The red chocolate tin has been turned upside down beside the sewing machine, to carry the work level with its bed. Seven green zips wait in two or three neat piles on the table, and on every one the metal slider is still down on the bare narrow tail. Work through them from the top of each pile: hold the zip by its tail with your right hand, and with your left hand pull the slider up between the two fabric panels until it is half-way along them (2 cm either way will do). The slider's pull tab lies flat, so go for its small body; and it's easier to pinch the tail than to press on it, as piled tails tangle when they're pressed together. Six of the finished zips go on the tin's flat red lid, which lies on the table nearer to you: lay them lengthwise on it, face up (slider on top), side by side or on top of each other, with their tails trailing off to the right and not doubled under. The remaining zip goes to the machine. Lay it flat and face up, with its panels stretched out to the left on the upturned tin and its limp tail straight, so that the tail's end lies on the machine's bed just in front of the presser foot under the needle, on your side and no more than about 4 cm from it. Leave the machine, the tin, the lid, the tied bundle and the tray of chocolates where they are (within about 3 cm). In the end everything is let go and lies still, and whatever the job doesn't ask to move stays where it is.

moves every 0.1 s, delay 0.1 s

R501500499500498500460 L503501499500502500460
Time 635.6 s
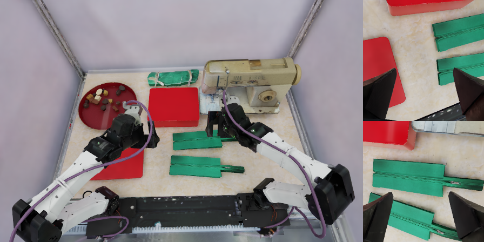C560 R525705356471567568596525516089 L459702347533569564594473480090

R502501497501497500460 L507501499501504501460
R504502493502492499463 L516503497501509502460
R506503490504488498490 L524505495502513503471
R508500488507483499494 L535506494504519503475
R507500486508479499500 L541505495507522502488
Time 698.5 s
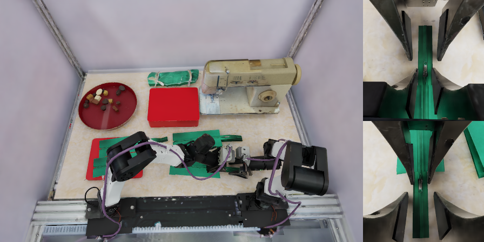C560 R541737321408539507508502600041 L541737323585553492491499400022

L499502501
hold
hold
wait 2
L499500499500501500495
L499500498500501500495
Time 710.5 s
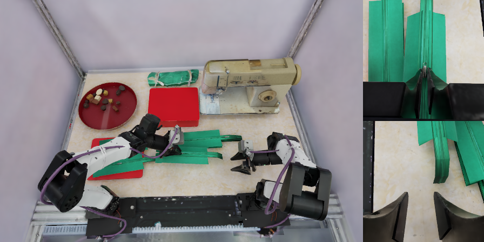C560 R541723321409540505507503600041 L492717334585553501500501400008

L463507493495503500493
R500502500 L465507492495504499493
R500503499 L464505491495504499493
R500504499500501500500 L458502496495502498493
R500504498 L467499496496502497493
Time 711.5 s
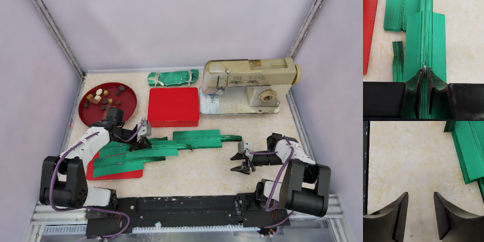C560 R542726322409541507508501600041 L458719344581558508510499401008

R503517497498501497500 L471497495495502494493
R504520496497502497500 L464497500495500493493
R503517497497501497500 L473497497496501493493
R503514497497501497500 L475500496496501493493
R503512498498501497500 L475502496496501493493
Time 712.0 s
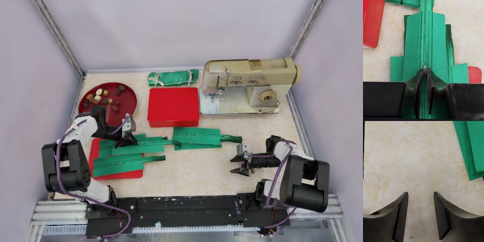C560 R542731322410542507508501600041 L445720347581558509512499401008

R503512497497501497500 L468505500495499493493
R502510495497501498500 L465511502495498493493
R502508496497501498500 L466515502496498494493
R501506495497501499500 L474514500498499495493
R501505495497501499500 L477514500498499496493
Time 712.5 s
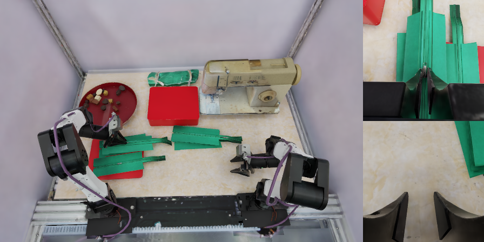C560 R543733322410544508509499600041 L431724351582556511515496401008

R501504495496501499500 L480513498497500496493
R501504495496501499500 L484512497496500496493
R500503495497501499500 L488511495495499496493
R500502496 L496508492494500496493
R500501498 L500505492495500496493
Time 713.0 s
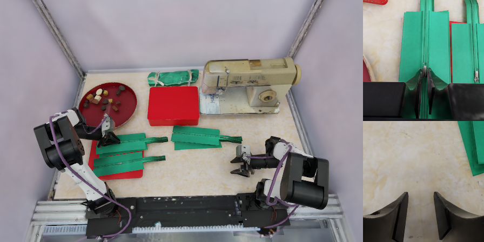C560 R543734321411544507509502600041 L423729354582556513516499401008

L502504492495500496493
L502503491495500495493
L502503491494499495515
L502503491494499495515
L502503491494499495513
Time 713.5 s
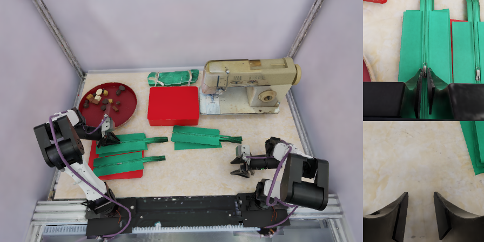C560 R543734321411545508510503599041 L422730354582556512516499401014

L503502492495499495500
L503501492495500496500
L504499493496500496500
L503498495497500497500
L502489497
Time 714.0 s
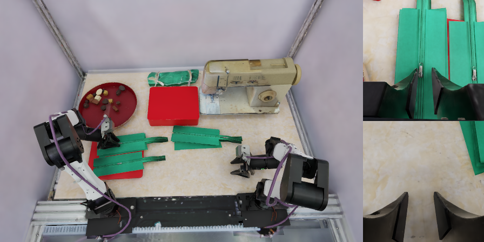C560 R543734321411545508510503599041 L423731352583555510516494402022

L501481499
L502476501
L503473503
L514478500504501501500
L525483498505502501500
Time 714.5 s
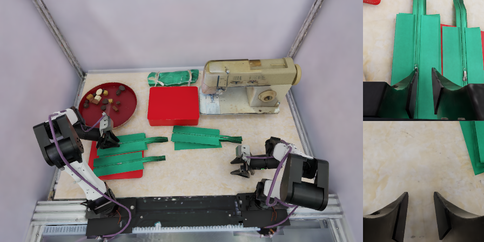C560 R543734321411545508510503599041 L423726351584554508516490402022

L538489495505502501500
L548496494504502500500
L549499498504501499500
L548499502506500499500
L547499504506499498500
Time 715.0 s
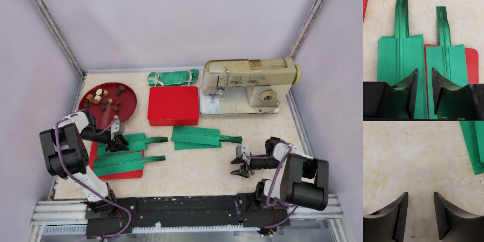C560 R543734321411545508510503599041 L437725344584555503510490401022

L548499504506499498500
L536496508506498498500
L537496509507498497500
L540496508507498497500
L547497504506499496500
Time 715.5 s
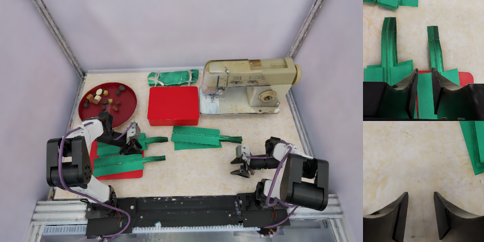C560 R543734321411545508510503599041 L452727340583556501507490401022

L540494506507499496500
L539493510507498496500
L541494510507498496500
L548495506507500497500
L539495507507500497500
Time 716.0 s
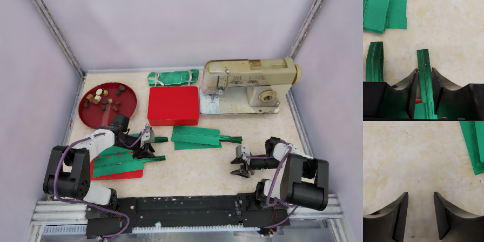C560 R543734321411545508510503599041 L466728336583555497503489401022

L538494510508498497500
L540493511509497497500
L547494507509499497500
L540492508509499497500
L540492511509497496500
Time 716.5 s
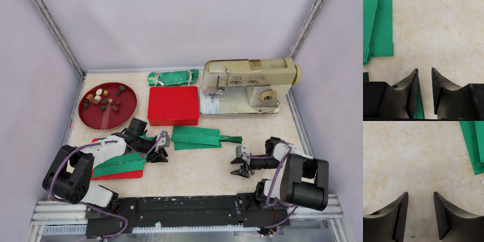C560 R543734321411545508510503599041 L481729331583556493498491400022

L542495509508497496500
L550497505507499496500
L542496505507499496500
L543493509507498495500
L547488512509497494500
